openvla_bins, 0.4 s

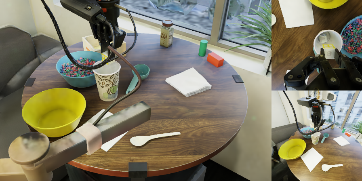R -83 -113 831, -2 79 61, -69 -45 57, 29. Camera 583, 0 -79 -61

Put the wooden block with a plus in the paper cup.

122 128 132 128 131 130 1
